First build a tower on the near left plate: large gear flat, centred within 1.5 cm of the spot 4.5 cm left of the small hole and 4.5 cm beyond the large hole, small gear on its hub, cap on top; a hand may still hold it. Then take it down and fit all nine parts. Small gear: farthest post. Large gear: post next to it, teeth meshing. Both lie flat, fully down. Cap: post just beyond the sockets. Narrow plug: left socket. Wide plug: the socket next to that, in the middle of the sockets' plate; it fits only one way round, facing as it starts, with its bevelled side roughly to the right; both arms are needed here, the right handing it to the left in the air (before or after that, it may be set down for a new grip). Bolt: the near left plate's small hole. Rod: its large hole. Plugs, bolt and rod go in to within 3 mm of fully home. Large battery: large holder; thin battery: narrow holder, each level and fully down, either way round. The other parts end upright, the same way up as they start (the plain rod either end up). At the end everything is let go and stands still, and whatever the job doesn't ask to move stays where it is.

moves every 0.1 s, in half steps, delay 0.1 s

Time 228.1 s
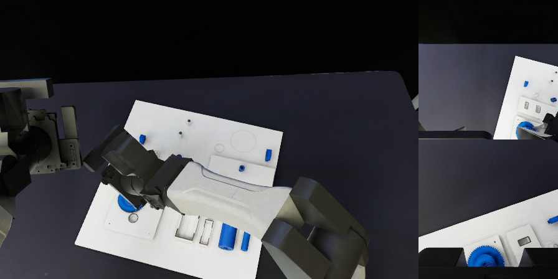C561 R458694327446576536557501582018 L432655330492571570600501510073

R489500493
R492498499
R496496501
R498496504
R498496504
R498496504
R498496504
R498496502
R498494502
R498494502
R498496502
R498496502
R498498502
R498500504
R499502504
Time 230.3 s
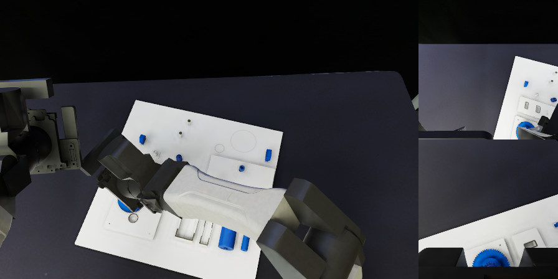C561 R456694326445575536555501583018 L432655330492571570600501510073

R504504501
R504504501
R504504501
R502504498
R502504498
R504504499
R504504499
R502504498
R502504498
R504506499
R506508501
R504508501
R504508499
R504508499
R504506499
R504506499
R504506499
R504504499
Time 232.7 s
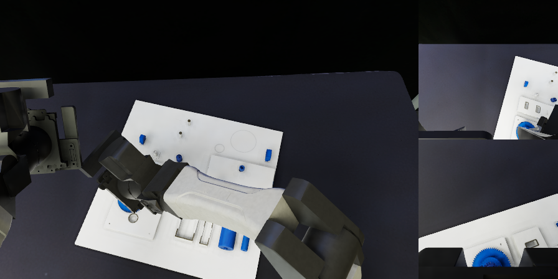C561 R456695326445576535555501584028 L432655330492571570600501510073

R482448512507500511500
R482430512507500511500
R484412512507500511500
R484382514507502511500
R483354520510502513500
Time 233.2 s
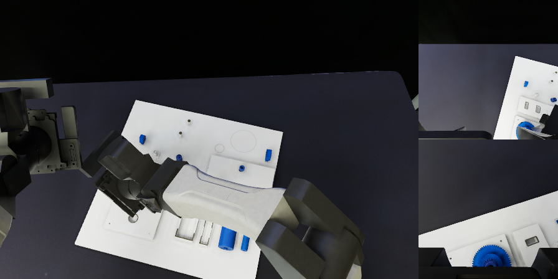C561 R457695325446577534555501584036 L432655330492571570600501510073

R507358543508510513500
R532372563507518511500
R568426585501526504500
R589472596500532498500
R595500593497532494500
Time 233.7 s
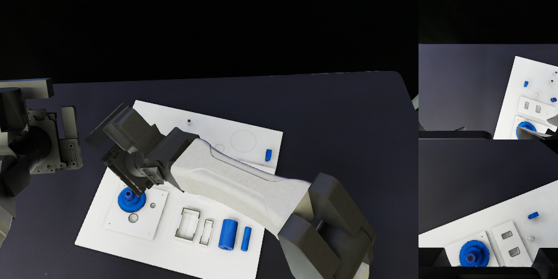C561 R465685333453581536562501578036 L432655330492571570600501510073

R598520587493530491500
R580540569493526489500
R562556554493520489500
R533550528497512494500
R514540514501506496500
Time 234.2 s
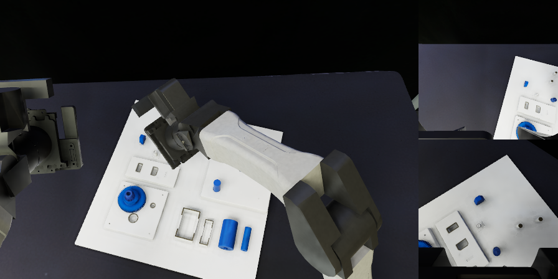C561 R482691348465585538575501566036 L432655330492571570600501510073

R509520507
R507508507
R505500507
R505500507
R505500507
R505500507
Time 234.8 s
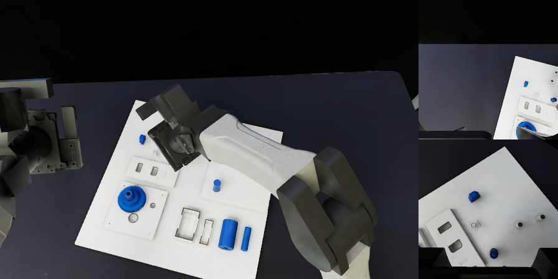C561 R483696348466586538575501566036 L432655330492571570600501510073

R505500507
R505500505
R505500505
R503500504
R504500502
hold
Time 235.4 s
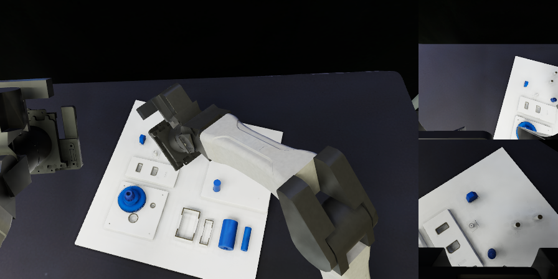C561 R484696349467586539576500565036 L432655330492571570600501510073

hold
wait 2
R495510507
R490518515502500502500
R488526519
R488526517504500502500
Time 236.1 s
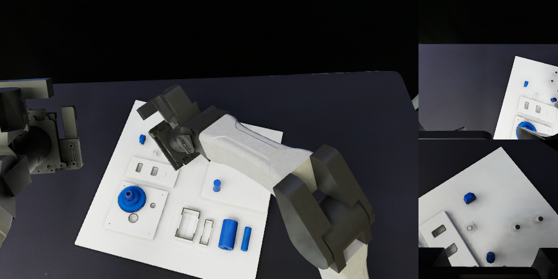C561 R483699350467586539576500565036 L432655330492571570600501510073

R486520512
R489516507
R496514499
R496510498
R497504496
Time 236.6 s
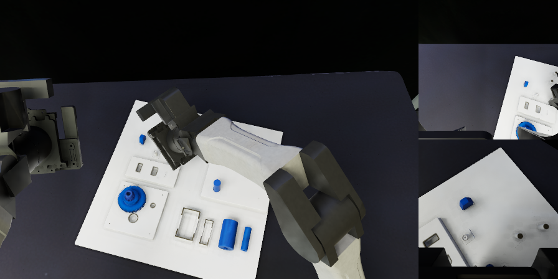C561 R482703353466584541577500564036 L432655330492571570600501510073

R496502498
R496500498
R496500498
R496500498
R496500498
R496500498
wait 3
R500498500500500502464
R500498500500500502464
R498500500500500502480
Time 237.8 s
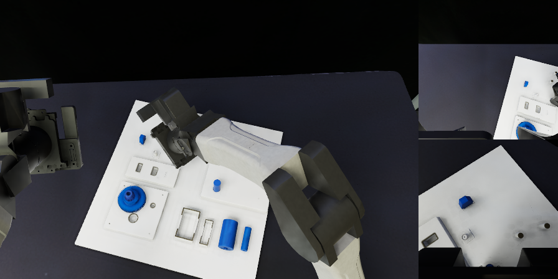C561 R482703353466585541577500564015 L432655330492571570600501510073

R498500498500500502490
R498500498500500502490
R500500498500500500490
R493476507503500504490
R486456514507500507490
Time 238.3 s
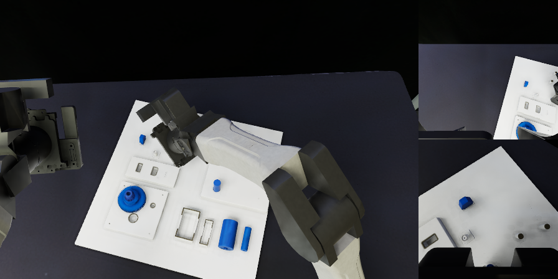C561 R482703353466584541577500564011 L432655330492571570600501510073

R486436514507500507490
R486418514507500507490
R477390509509498509490
R467364508513496512490
R447354487514490514490
R426352464516482514490
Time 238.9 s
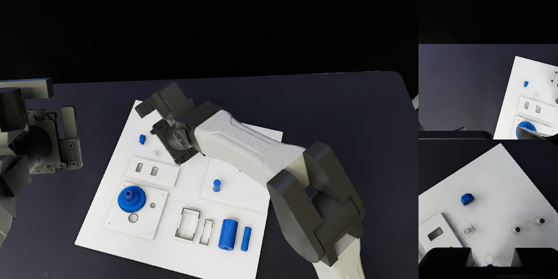C561 R483699351469587537577500564011 L432655330492571570600501510073

R398374427512472514490
R385400403511466511490
R392428402509468509490
R403444409507470509490
R427470440507480511490
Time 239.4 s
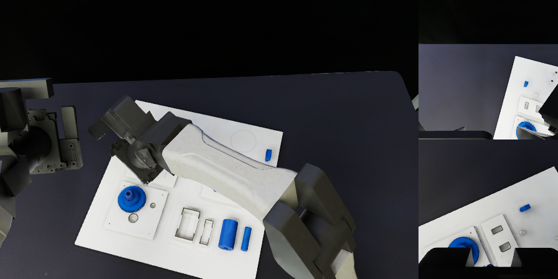C561 R465687333461587531562500579011 L432655330492571570600501510073

R457476476505490509490
R478480497503496506490
R490482503
R492482503
R491482505
R491482505
R491482505
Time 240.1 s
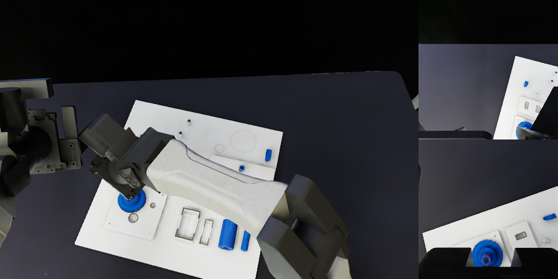C561 R458686327457586529556500583011 L432655330492571570600501510073

R491484505
R496490503
R498494502
hold
hold
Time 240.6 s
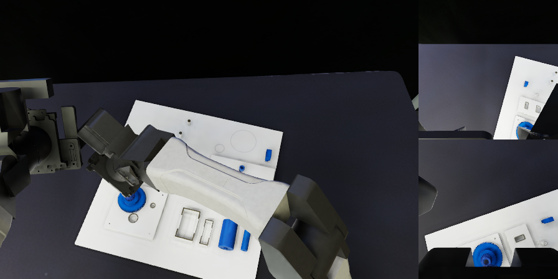C561 R457684327456585530556500583011 L432655330492571570600501510073

hold
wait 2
L482500498
L462500497
L436500494
L424500492
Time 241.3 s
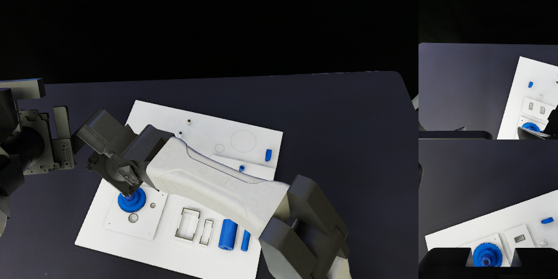C561 R457683327456585530556500583011 L427655330490571570599502513073

R497514496 L440500496500508502500
R493528493502498500490 L460500501500510502500
R493538491 L485500506500512500500
R504554484 L495500507500510500500
R511554479495498491490 L501498508500508498500
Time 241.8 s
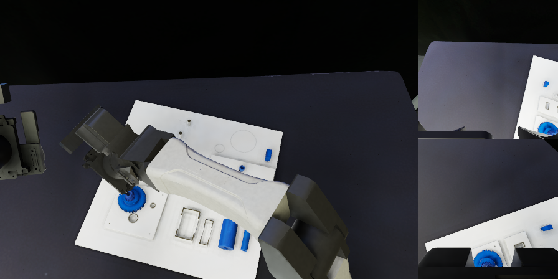C561 R455683329453582532556500583011 L417655328489571570599502513073

R511544479495498491490 L499498508
R510534483497498494490 L499498508
R510532485497498494490 L497498508
R510532483497498494490 L499500506
R510530483497498494490
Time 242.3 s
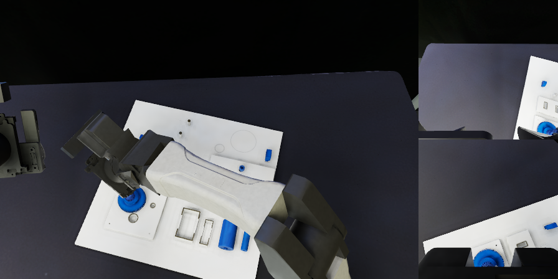C561 R455686328453583532556500583011 L417655329492571570599502510073

R508524487497498494490
R503510492
R502504498
R504504501
R504504501
R504504501
R502504500
R502504500
R502504500
